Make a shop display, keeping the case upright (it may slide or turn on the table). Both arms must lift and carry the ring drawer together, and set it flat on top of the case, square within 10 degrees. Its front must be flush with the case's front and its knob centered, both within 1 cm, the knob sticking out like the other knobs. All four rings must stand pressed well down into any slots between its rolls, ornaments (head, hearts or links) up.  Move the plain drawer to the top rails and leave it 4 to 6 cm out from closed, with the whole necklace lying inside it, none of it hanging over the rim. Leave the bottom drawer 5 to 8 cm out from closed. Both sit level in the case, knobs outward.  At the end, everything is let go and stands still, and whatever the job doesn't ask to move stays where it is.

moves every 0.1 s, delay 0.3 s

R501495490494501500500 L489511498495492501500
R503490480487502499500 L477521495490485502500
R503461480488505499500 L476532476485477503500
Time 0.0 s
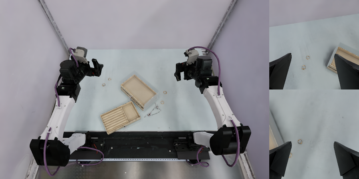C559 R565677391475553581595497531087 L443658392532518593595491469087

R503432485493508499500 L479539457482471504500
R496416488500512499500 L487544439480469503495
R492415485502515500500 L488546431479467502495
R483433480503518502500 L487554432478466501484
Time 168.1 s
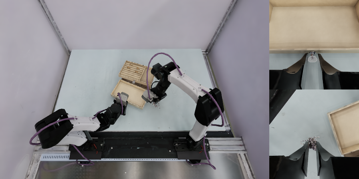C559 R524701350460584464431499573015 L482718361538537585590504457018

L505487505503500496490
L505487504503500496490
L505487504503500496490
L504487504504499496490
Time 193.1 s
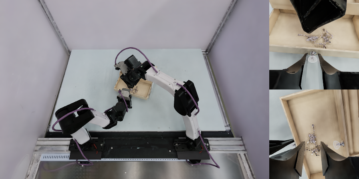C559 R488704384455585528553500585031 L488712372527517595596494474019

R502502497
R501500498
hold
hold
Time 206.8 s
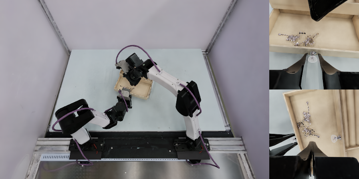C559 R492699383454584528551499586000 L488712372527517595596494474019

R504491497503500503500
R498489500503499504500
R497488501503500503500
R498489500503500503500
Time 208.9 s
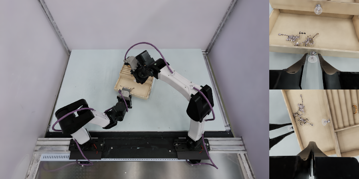C559 R498691383450580533553499584000 L488712372527517595596494474019

R470530498498497494500
R481533495497498494500
R489536493497499494500
R496533496498501495500
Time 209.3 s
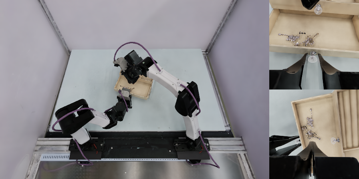C559 R487694384450582528548500588000 L488712372527517595596494474019

R499532499498501496500
R501534500498502495500
R501532500498502496500
R501532501499502496500
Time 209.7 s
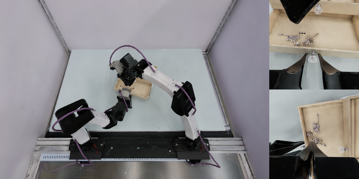C559 R481699382450583525545500589000 L488712372527517595596494474019

R502533501498502496500
R502532501498502496500
R502531502499502496500
R503532502498501495500
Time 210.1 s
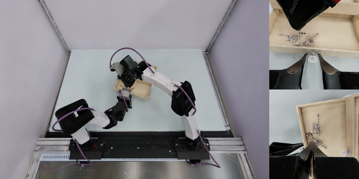C559 R481703382451584524545500589000 L488712372527517595596494474019

R505534501497502495500
R505530501497501495500
R504529500497501495500
R509531495495501492500
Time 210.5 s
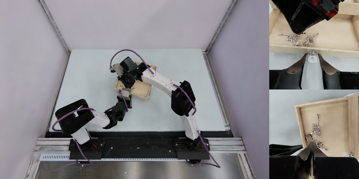C559 R481705382451584524545500589000 L488712372527517595596494474019

R514533492494501490500
R515522493494501490500
R516510493494500490500
R516494499496501494500
R514480508500502498500
R522477511503504501500
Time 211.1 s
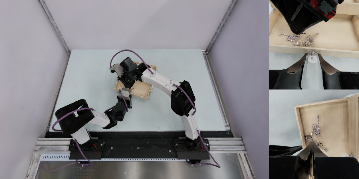C559 R481705382451584524545500589000 L488712372527517595596494474019

R530477509504506503500
R542483499503507503500
R548487491503507503500
R542495488502506502500
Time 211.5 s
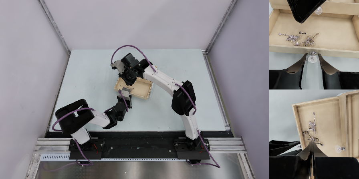C559 R484699384451584526547500588000 L488712372527517595596494474019

R534502490501505502500
R518507495500503501500
R509511498
R502509501
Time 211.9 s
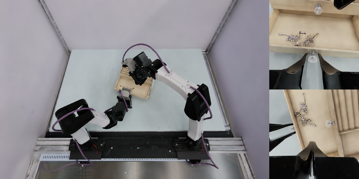C559 R499693381452582531553499585000 L488712372527517595596494474019

R501509500
R502509500
R502510499
R503508499
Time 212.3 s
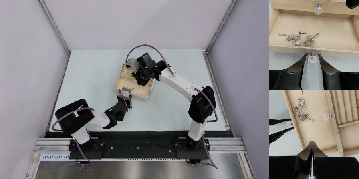C559 R501693381451581532554499584000 L488712372527517595596494474019

R502506500
R501502501
hold
hold
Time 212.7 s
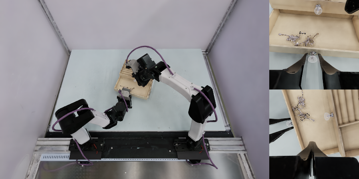C559 R502695380452582532554499584000 L488712372527517595596494474019

hold
hold
R516495497501503502500 L503501505
R532490495503505504500 L507502509500502500490
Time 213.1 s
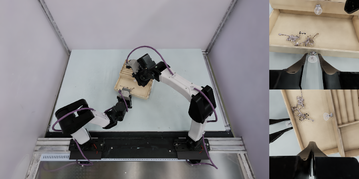C559 R502695381451581532554499584000 L488712372527517595596494474019

R556485490504509506514 L509502516
R567476488507512508509 L511502522
R571474487509513509523 L512501525499501500490
R570478487509512509514 L512501525
R567487488508512507523 L511501524
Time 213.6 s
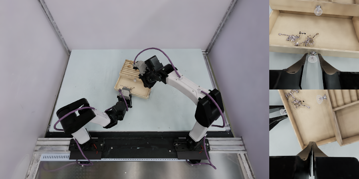C559 R514695378453581535560501580006 L489712374527517595596494474019

R565494490507511504513 L510501524499500501490
R547501494505507502509 L508501521
R531503498503503500500 L507501519499499501490
R512506500 L505502512
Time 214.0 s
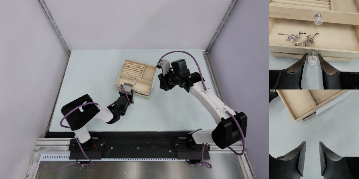C559 R539688374454572551575501567031 L491712381527517595596493474019

R504508500500497499500 L503502508
R500506500500496499500 L502502505
R499503501501497499500 L502502505
R499500502501497499500 L502502505
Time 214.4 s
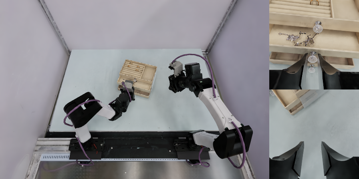C559 R550689373457570556580501560036 L493712385526517595596492475019

R499500502501497499500 L502502505
R499501501501497498500 L501502504
R499501501501497498500 L501502502
L500502501
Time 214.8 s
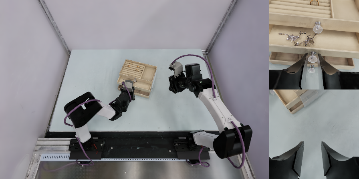C559 R550690373456570556579501561036 L493712385526517595596492475019

hold
hold
hold
L499502499
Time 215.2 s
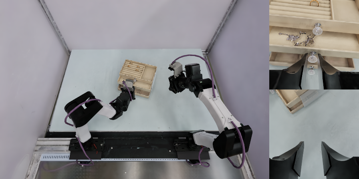C559 R550690373456570556578500562036 L493712387526517595597493475019

L499502499
L499502499
hold
L499502499
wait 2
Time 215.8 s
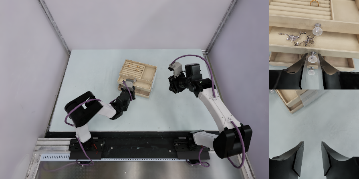C559 R550690373456571555578499563036 L493712387526517595597493475019

hold
L500502499500500500522
L500502499500500500522
L497509498497500503521
L495516496495500506500
L489522483489501511500
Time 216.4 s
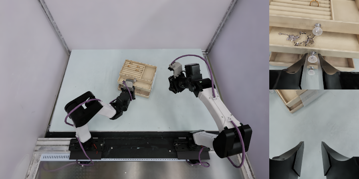C559 R550690373456571555578499563036 L493712387526517595597493475028

L483528471484503517500
L485504468487504514500
L489475470492505507500
L496462477497504501500
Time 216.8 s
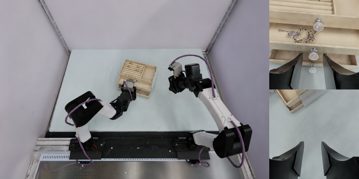C559 R550690373456571555578499563036 L492715386525523594597496475040

L499466482498503499500
L500486488497502501500
L502498492497501503500
L501501494497501502500
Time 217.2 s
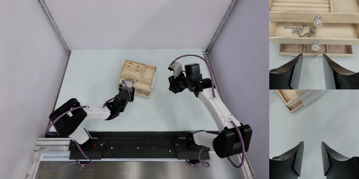C559 R550690373456571555578499563036 L490707379528528592596499471040

L502498496
L503496497
L503494497
L503493498
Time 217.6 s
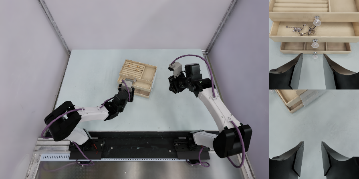C559 R550690373456571555578499563036 L489706377528531591595500470040

L502494498
L501495500
L501498500
hold
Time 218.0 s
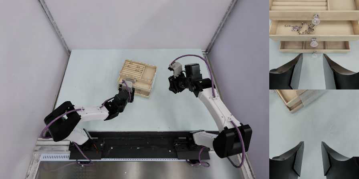C559 R550690373456571555578499563036 L490706377529532590595500470040

hold
hold
hold
hold
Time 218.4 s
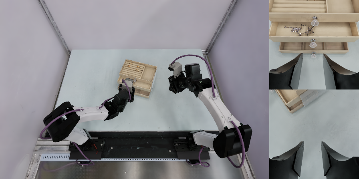C559 R550690373456571555578499563036 L490705377529531590595499470040

hold
hold
hold
hold
